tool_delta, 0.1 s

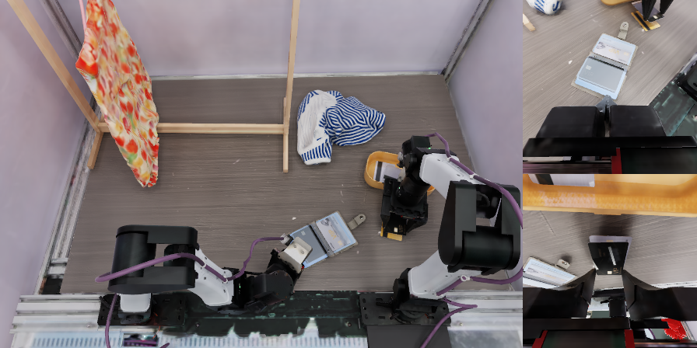R 321 929 380, 1 100 0, 97 -1 -23, 53. L 67 940 284, 62 42 66, 74 -5 -67, 0. Camera 960, -2 87 50, 100 3 0

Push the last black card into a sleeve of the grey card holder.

R502499486502501501496 L486496498500494504500
